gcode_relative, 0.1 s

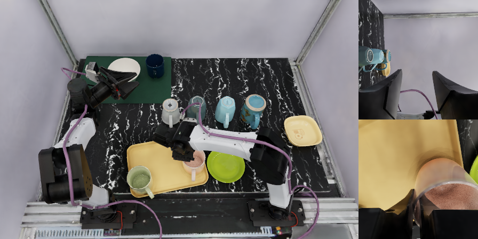R 192 31 66, 36 -7 -93, -16 -99 1, 8. L 394 206 291, 71 -70 1, -1 0 100, 47. Camera -164 53 958, 51 -1 -86, -1 -100 0

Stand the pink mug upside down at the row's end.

T1 G91 G1 X-0.1 Y0.1 Z7.1 A0.0 B0.0 C0.0 S0.0
T2 G91 G1 X-3.9 Y-7.5 Z-0.9 A0.0 B-0.1 C-2.2 S47.7
